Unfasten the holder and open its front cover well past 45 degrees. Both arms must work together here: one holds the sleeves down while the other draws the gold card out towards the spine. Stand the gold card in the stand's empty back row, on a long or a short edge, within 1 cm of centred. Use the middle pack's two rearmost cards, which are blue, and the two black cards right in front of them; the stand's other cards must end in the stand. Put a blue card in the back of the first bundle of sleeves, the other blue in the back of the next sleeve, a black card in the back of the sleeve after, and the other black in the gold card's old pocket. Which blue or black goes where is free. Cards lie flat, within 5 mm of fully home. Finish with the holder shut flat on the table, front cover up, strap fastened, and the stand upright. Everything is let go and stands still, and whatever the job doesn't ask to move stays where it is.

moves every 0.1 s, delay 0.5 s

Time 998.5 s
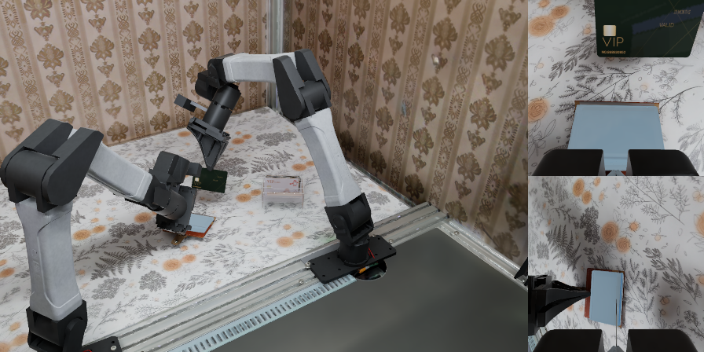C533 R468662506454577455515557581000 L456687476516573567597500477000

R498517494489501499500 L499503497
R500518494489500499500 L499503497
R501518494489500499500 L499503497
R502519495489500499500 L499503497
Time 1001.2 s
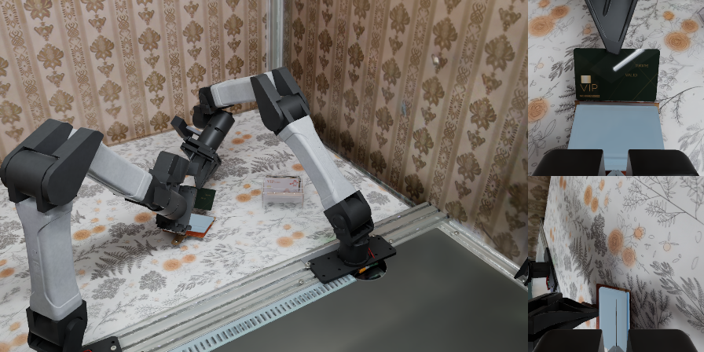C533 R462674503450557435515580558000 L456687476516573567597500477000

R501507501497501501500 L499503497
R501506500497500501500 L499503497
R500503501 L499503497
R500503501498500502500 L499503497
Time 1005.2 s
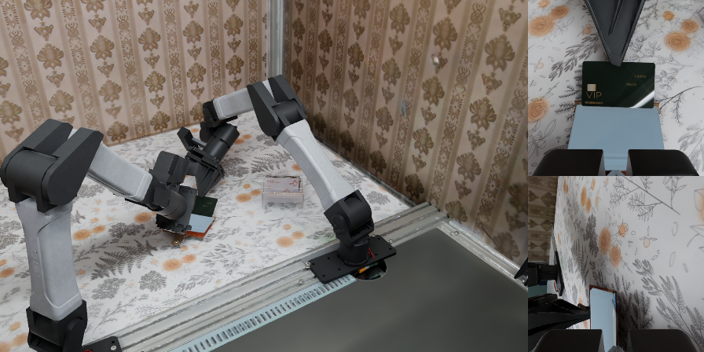C533 R463681504447549431515586549000 L456687476516573567597500477000

R501505500 L499503497
R501503500 L499503497
R501502500 L499503497
R501502499 L499503498
R501502499 L499503497
R501502499 L499503497
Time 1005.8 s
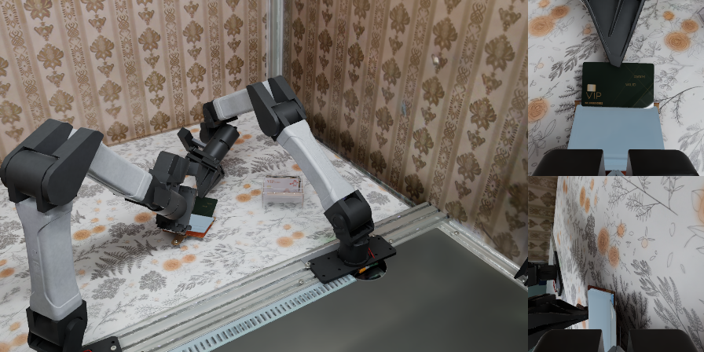C533 R462681504447549431514586549000 L456687476516573567597500477000

R501501499 L499503497
R501501499 L499503497
R501501499 L499503497
L499503497
L499503497
R501501499 L499503497
R501502499 L499503497
R501503499 L499503497
R500503499 L499503497
R501504499 L499503497
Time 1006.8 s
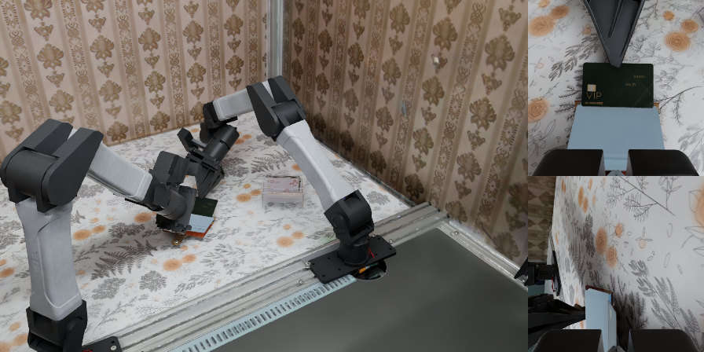C533 R463682504447549431514585550000 L456687476516573567597500477000

R501504500 L499503497
R500504499 L499503497
R500504499 L499503497
R500503499 L499503497
R500502499 L499503497
L499503497
L499503497
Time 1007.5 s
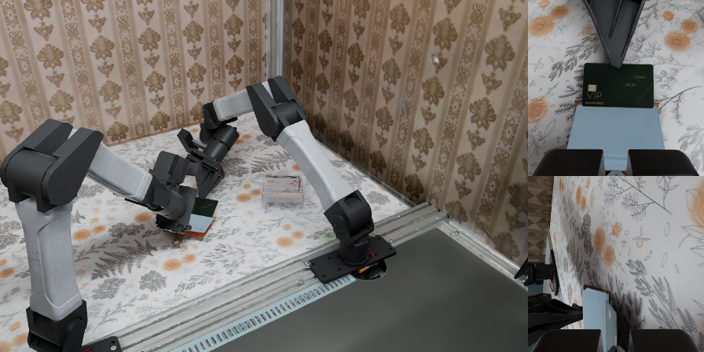C533 R463683504447550431514585551001 L456687476516573567597500477000

L499503497
L499503497
L499503498
L499503497
L499503497
L499503497
L499503497
L499503497
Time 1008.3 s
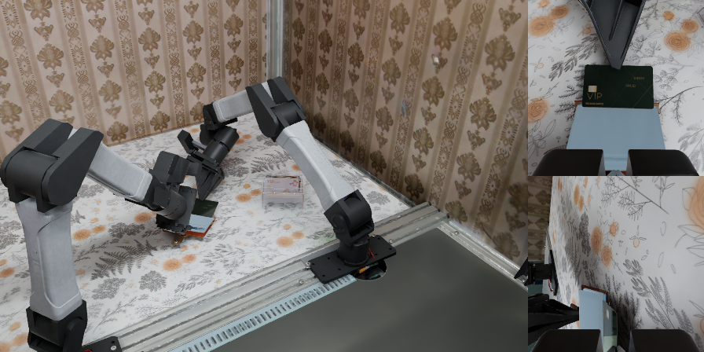C533 R463684504448550431515585550001 L456687476516573567597500477000

L499503497
L499501498
L500499498
L500497500500501499500
L501495500
L501493501501500499500
L500491502
L500487501
L500484501
L501480502501501499500
L501477504
L502474506502502498500
L503470508503502498500
L504468511504502498500
L506466514505502497500
L507466519507502497500
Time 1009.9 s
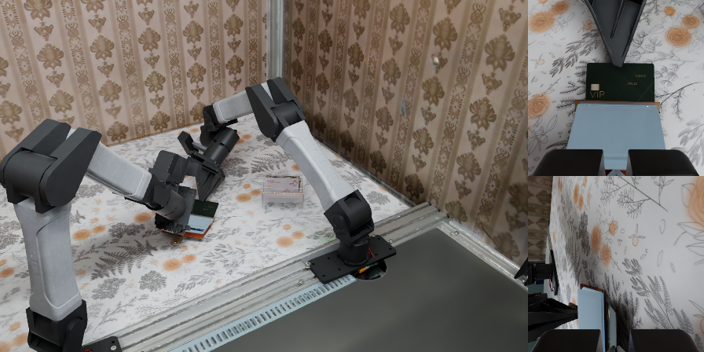C533 R463684504448549431515585550001 L455686474515575565597500477000

L508466523508502496500
L509466526509502496500
L511467529509502495500
L511467530510502495500
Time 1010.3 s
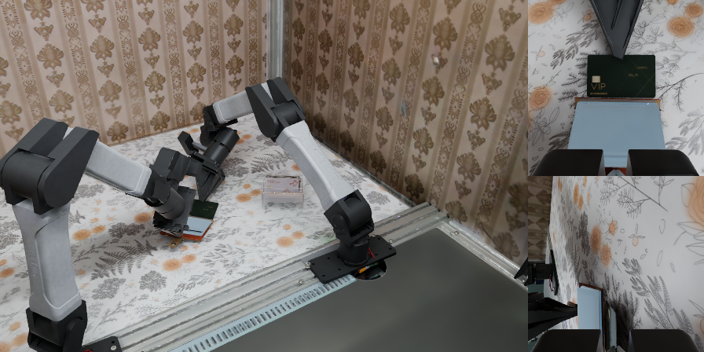C533 R463684504448549431515585550001 L454686472514578561597501476000

L512466532511501495500
L511465534511501495500
L511464535511501494500
L511463533512501494500
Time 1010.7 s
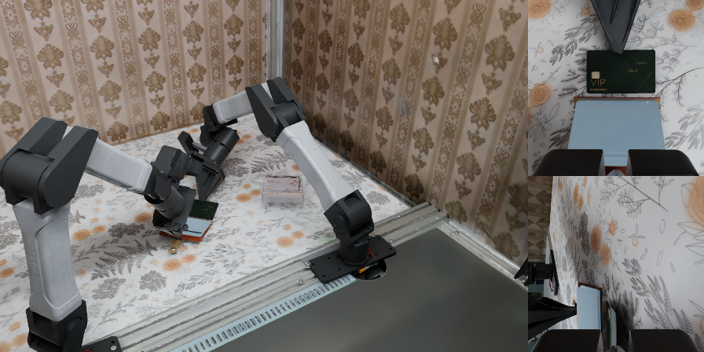C533 R463684504448549431515586550001 L454686471513581558597502475000

L509463531512501494500
L509463530512501495500
L509463530512501495500
L509463530512500494500
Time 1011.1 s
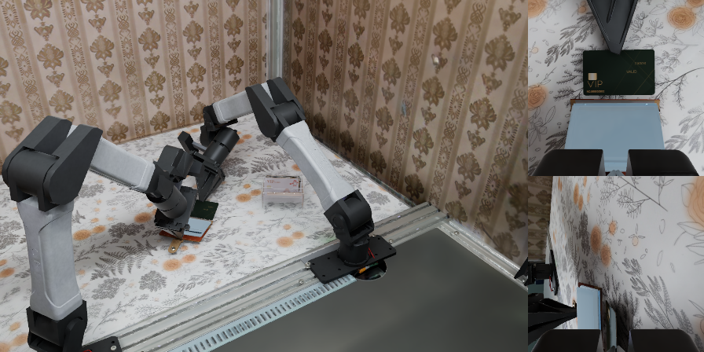C533 R463684504448549431515586550001 L455687472513581557597502475000

L508466527511500495500
L507471522510500496500
L506475517509500497500
L504479514507500497500
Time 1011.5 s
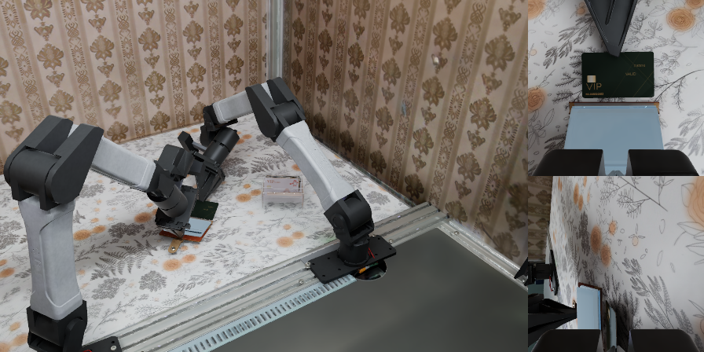C533 R463684504448549431515585550001 L455687473514581557597502474000

L504481512506499497500
L503484511506499498500
L502491507504499499500
hold
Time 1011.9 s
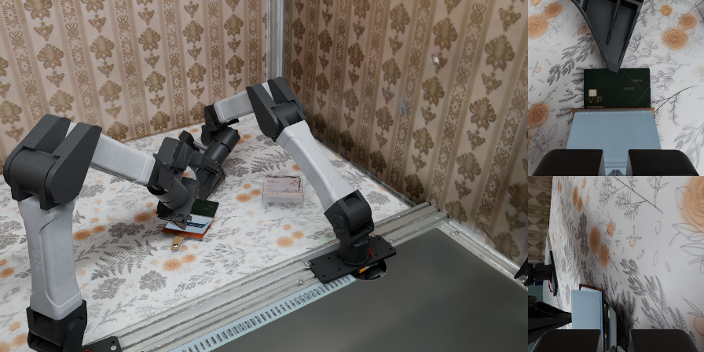C533 R463684505447550431515585550001 L456683477516579559596501474000

L498509491496500501500
L498509491496500501500
L498509491496500501500
L498507493
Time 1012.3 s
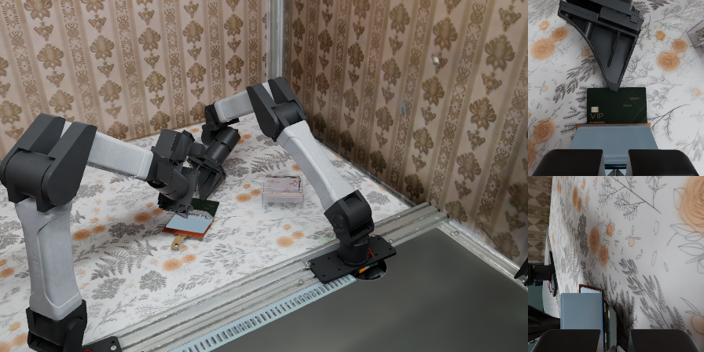C533 R463684505447550431515585550001 L458677481518574565597500474000

L499507494
L499506495
L499506495
L498506496
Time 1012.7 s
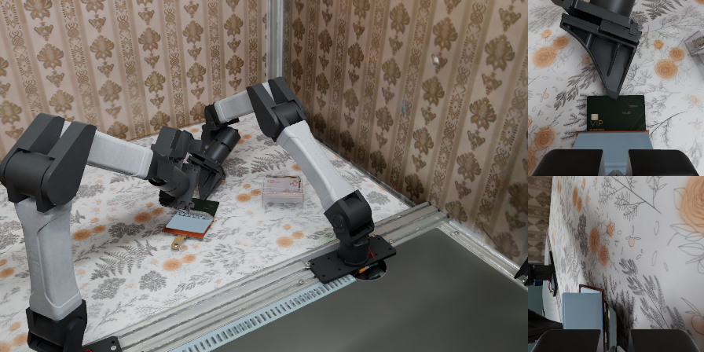C533 R463684505447550431515585550001 L458676482518573566597500474000

L499504497
L500502499
hold
hold
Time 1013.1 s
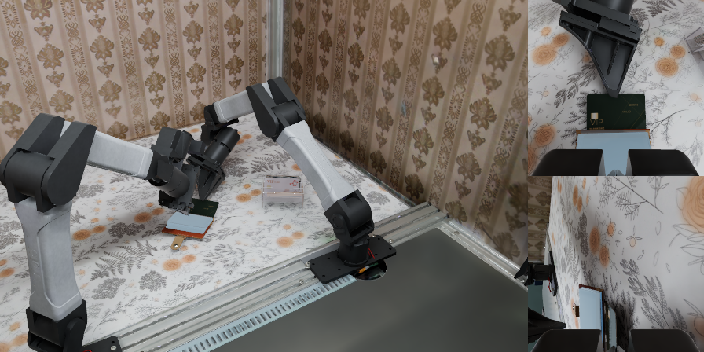C533 R463684505447550431515585550001 L458677481518574565597500474000

R500497501 L499504499
R500495501 L499506499
R500493501 L500508499
R500491502 L501508501501499500500
R500490502 L501509502
R500489503 L500511502
R500489503 L499511502
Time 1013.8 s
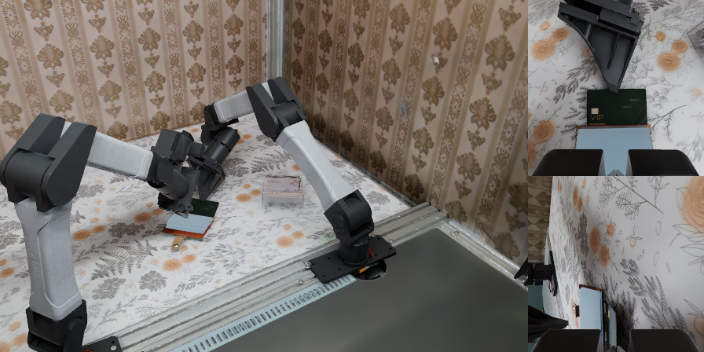C533 R463684505447550431515585550001 L457678480517575564597500474000

R499489502 L499511501
R498488502 L499510501
R498486502502500501500 L500510502
R498485501503499501500 L500510502
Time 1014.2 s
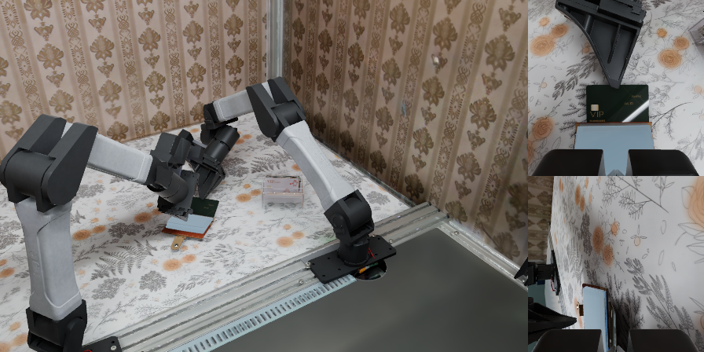C533 R463683504448549431515586549000 L457680480518574565597499474000

R497485502503499502500 L500510502
R498485502503499501500 L499510502
R499485503504500501500 L499509502
R499489502503500501500 L499508502
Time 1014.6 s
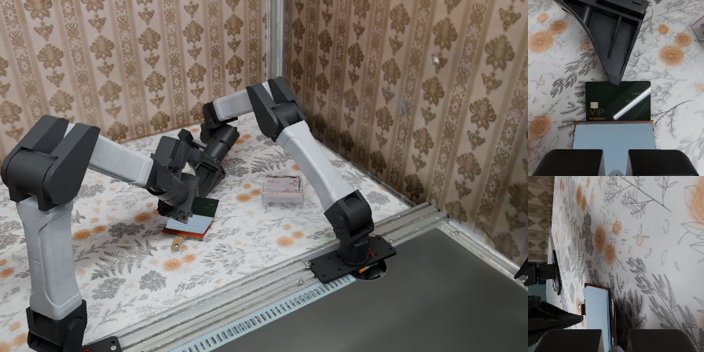C533 R463682504448549430516586549000 L457681480518574565597499474000

R500491501 L500508502
R500494500 L500508502
R500495500 L499509501
R500496500501501501500 L499510501
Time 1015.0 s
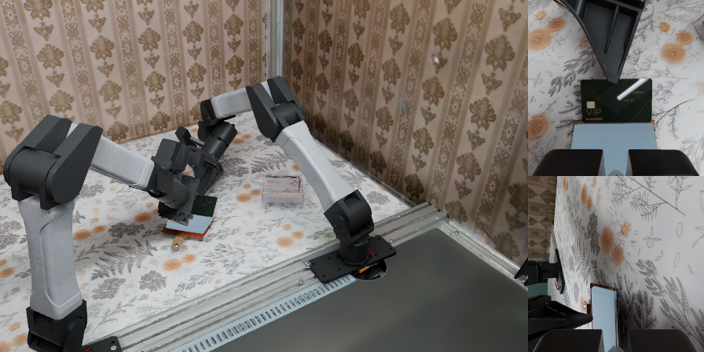C533 R462679503449549430515586549000 L457683480518574565597499474000

R501497499 L499510501
R502497499 L499509501
R502496498 L499508501
R502495499 L499508501
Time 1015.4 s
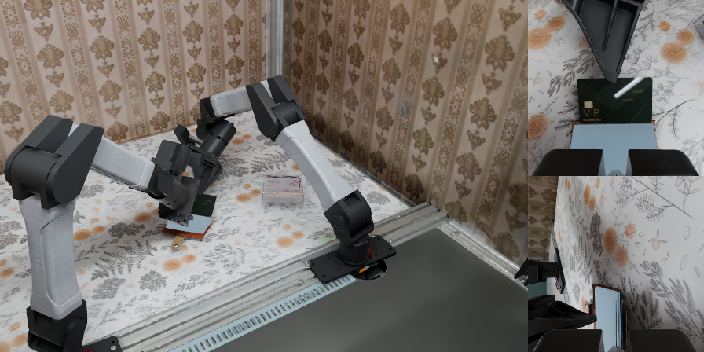C533 R462678503449550430514585550000 L457684480518574565597499474000

R502495499 L499508500
R502495499 L499508500
R502495499 L499508499
R501496500 L498508499
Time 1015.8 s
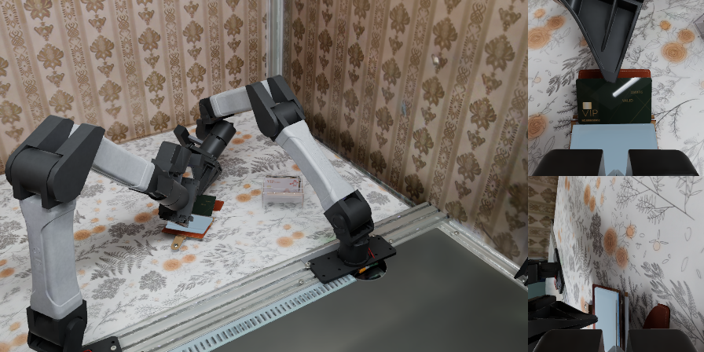C533 R462679503449550430514585551000 L457684480518574565597499474000

R501497501 L498507499
L498507499
L498508498
L498507498
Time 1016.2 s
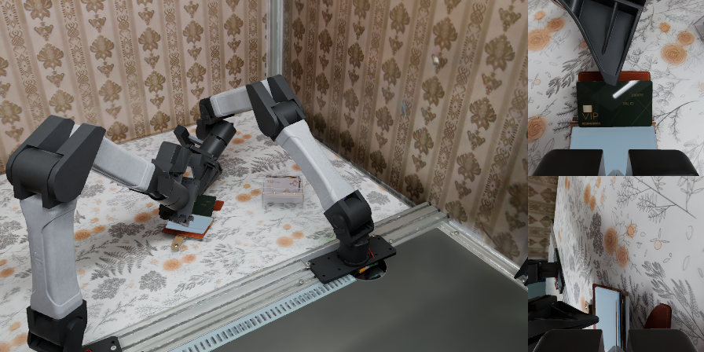C533 R462678502449550430514585551000 L457684480518573566597499474000

L498507498
L498508498
R499501500 L498507498
R498502500 L498507498
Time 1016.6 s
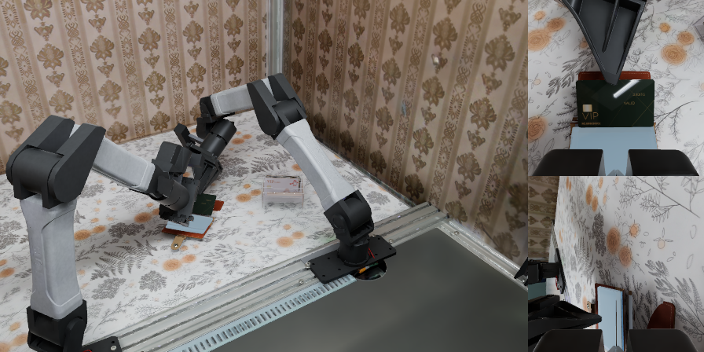C533 R462677502449550430514585551000 L457684480518573566597499474000

R498503500 L498507498
R498503500 L498507498
R498504499 L498507498
R498505499 L498507499
R499505499 L498507498
R499505498 L498507498
R499506499 L498507498
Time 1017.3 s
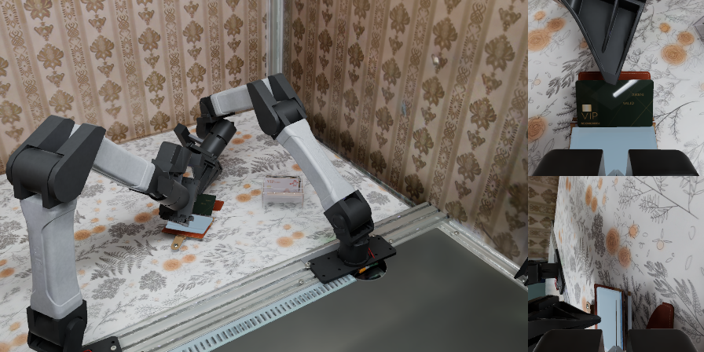C533 R462678502448550431514585551000 L457684480518573566597499474000

R499507499 L498507498
R499508499 L498507498
R499509500 L498507498
R500510500 L498507498
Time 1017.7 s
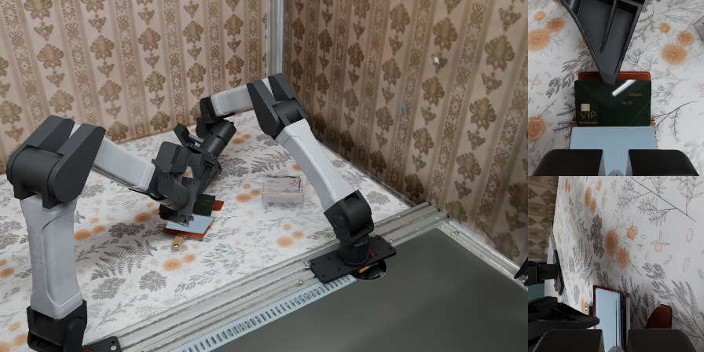C533 R461678503448550431514585551000 L457684480518573566597499474000

R500511500 L498507498
R500512501 L498507498
R500513501 L498507499
R500514501 L498507498
R500515501 L498507498
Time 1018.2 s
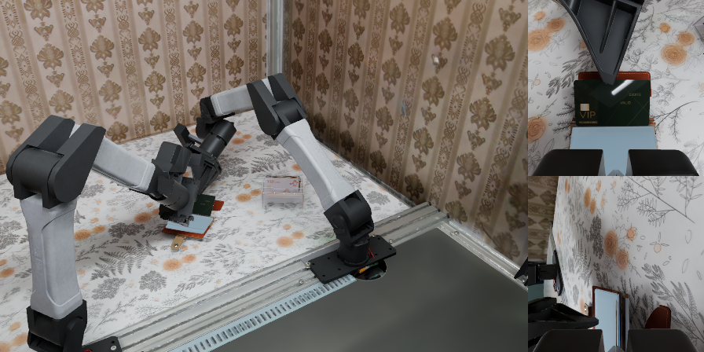C533 R461678503448551431513584552000 L457684481518573566597499475000

R500516501 L498507498
R500517501 L498507498
R500518500497499499500 L498507498
R500519500497499499500 L498507498
R500520501497499499500 L498507498
R500521501 L498507498
R499520501 L498507498
R499518501 L498507498
R499518501 L498507498
R499518501 L498507498
R499518501 L498507498
R500515501 L498507498
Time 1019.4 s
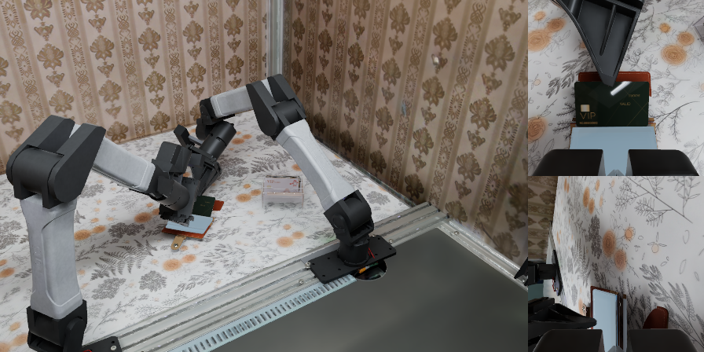C533 R461679503448550431513585552000 L457684481518573566597499475000

R500509501 L498507498
R500504501 L498507498
R501502501 L498507498
R501501501 L498507498
L497507498
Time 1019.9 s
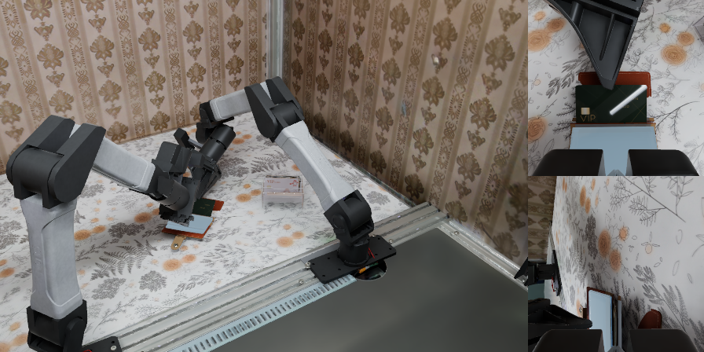C533 R461682503448549430513585550000 L457684481518573566597499475000

L497507498
L498507498
L498507498
L498507498
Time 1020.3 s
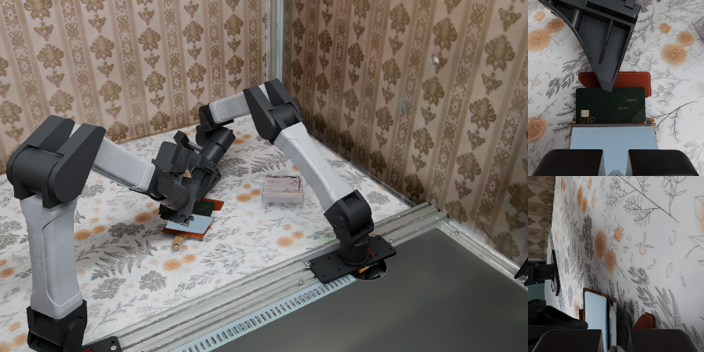C533 R460683503448549430513586550000 L457684481518573566597499475000

L498507498
L498507498
L498507498
R502501502 L498507498
R502500503 L498507498
R502500504 L498507498
R502500505 L498507498
R503499506 L499507498
R503499507 L499507498
R503499508 L498507498
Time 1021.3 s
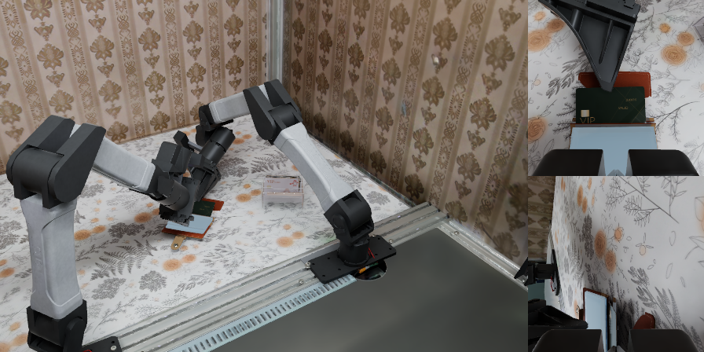C533 R461683503448549430513586550000 L457684481518573566597499475000

R503499509 L498507498
R503498507 L498507498
R503496505 L498507498
R502494504 L498507498
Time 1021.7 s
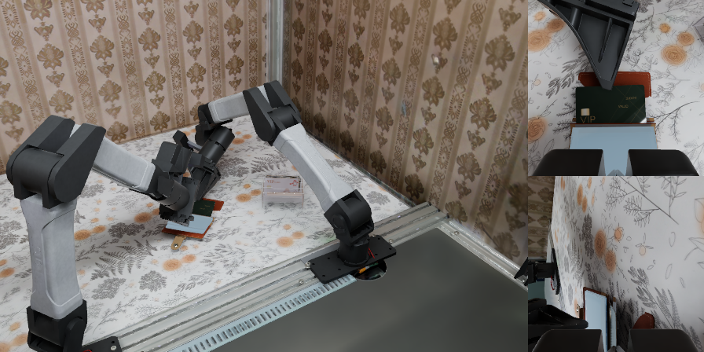C533 R461683504449549429513586550000 L457684481518573566597499475000

R502493503 L498507498
R501492503 L498507498
R501491502 L498507498
R501489502 L498507498
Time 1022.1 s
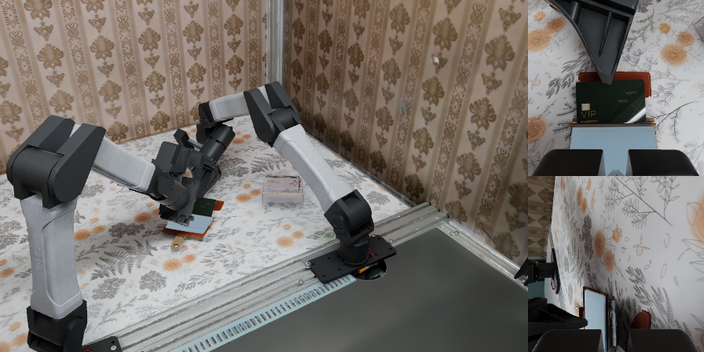C533 R461683505449549429513586550000 L457684481518573566597499475000

R501488501501502501500 L498507498
R501487500 L498507498
R501485499503502501500 L498507498
R501483497503502500500 L498507498
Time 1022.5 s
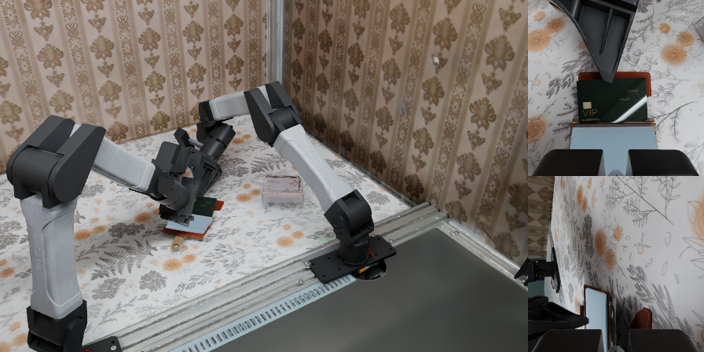C533 R461682505450550429513585550000 L457684481518573566597499475000

R501479497503502500500 L498507498
R500477496503501500500 L498507498
R500477495503501501500 L498507498
R499479494502501502500 L499507498
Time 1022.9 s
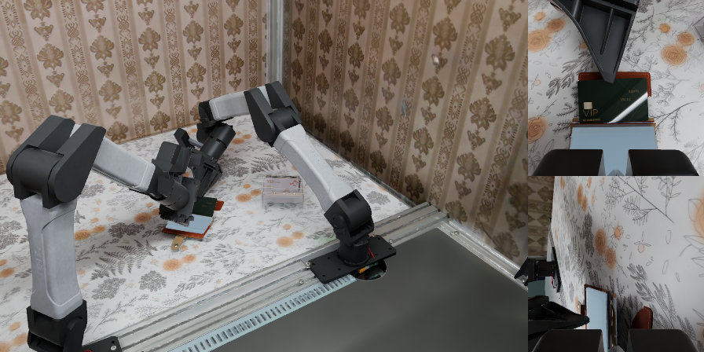C533 R462682505450550429514586550000 L457684481518573566597499475000

R498481494 L499507498
R497482494 L498507498
R497483493500502502500 L498507498
R497483492 L498507498
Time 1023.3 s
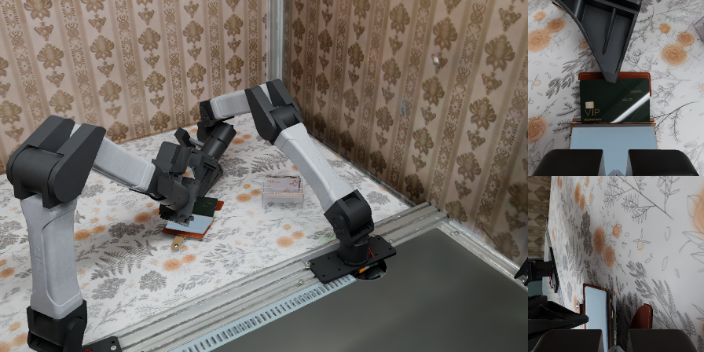C533 R462682505450551430515585551000 L457684481518573566597499475000

R496482491499501503500 L498507498
R495482491498501503500 L498507498
R494482491499501503500 L498507498
R494483491499501504500 L498507498
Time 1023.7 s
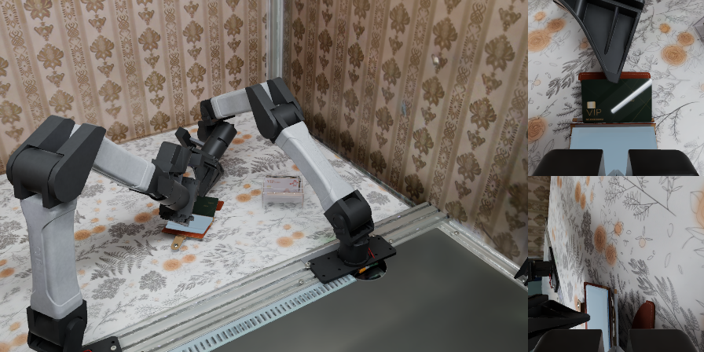C533 R463681505450552430515584552000 L457684481518573566597499475000

R494482491499501503500 L498507498
R495482491499501503500 L498507498
R495481492499501503500 L498507497
R495481492499501503500 L499507497
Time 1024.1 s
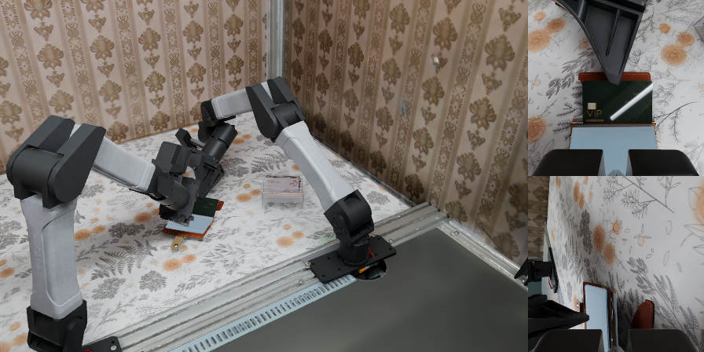C533 R463682504450552430516584551000 L457684481518573566597499475000

R495482492499501503500 L498507498
R495483493499501503500 L498507498
R495488495 L498507498
R497492499 L498507498
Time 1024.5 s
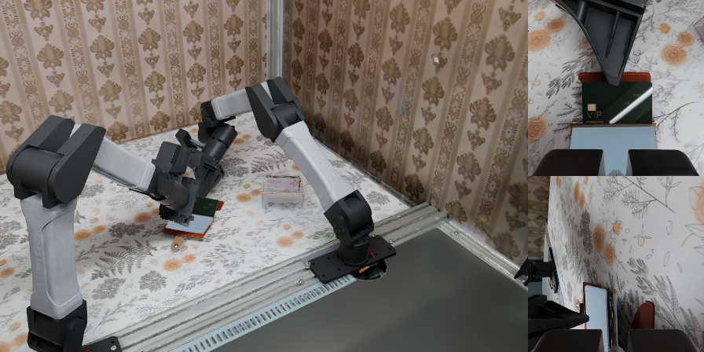C533 R463682504450552430516584551000 L457684481518573566597499475000

R498495500 L498507498
R499497501 L498507498
R500497501 L499507497
R500498501 L499507497
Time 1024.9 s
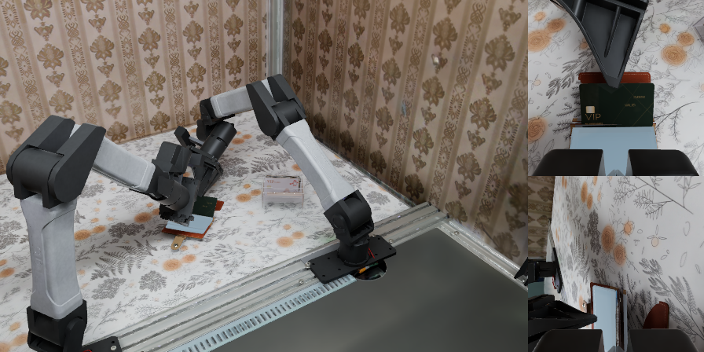C533 R462679502449551430515585551000 L457684481518573566597499475000

L498507498
L498507498
L498507498
L498507498
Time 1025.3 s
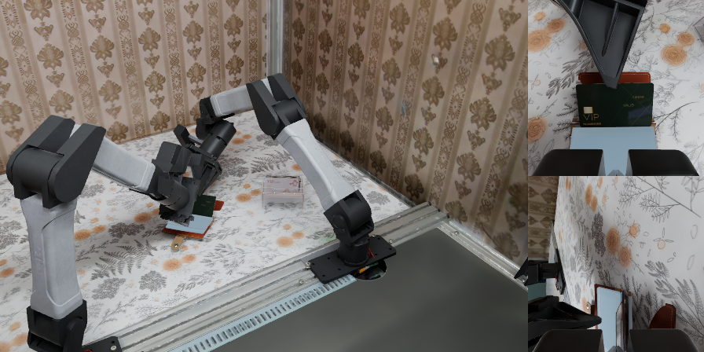C533 R462678502449550430514585550000 L457684481518573566597499475000

R501502500 L498507498
R502502500 L498507498
R502502501 L498507498
R502502501 L498507498
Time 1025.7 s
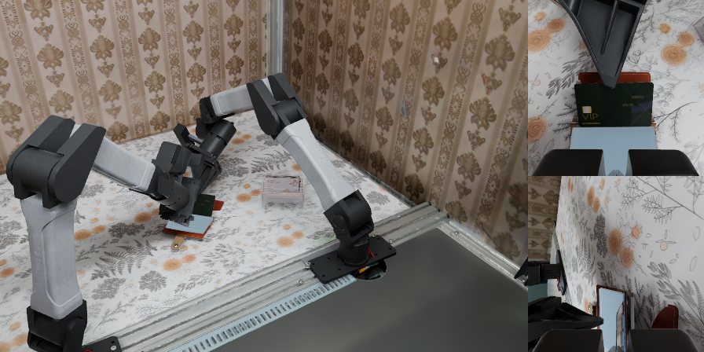C533 R461677502448549430514586550000 L457684481518573566597499475000

R501502501 L498507498
R501503500 L498507498
R501505501 L498507498
R502506501 L498507498
R501506501 L498507498
R501507500 L498507498
R501508500 L498507498
R501509500 L498507498
R501508501 L499507497
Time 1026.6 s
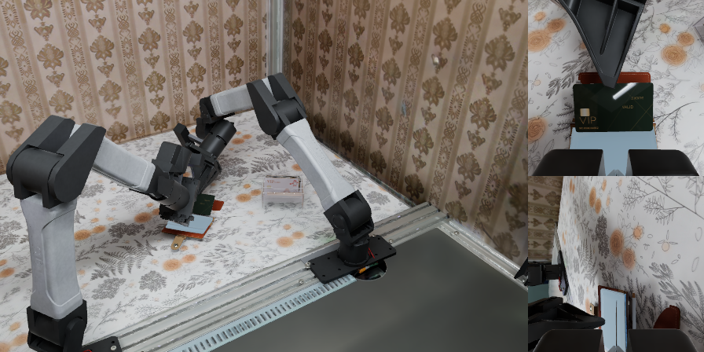C533 R461677502447549430514586549000 L457684481518573566597499475000

R500509501 L499507497
R500510500 L498507498
R501509500 L497507498
R502508500 L498507498
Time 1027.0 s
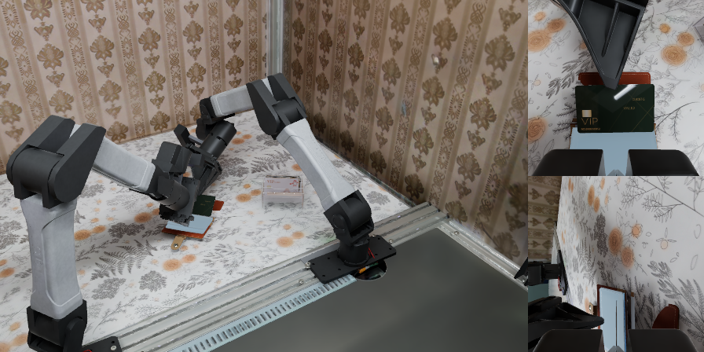C533 R461678501448549430514586549000 L457684481518573566597499475000

R501508500 L498507498
R501508500 L498507498
R501508500 L498507498
R501507500 L498507498
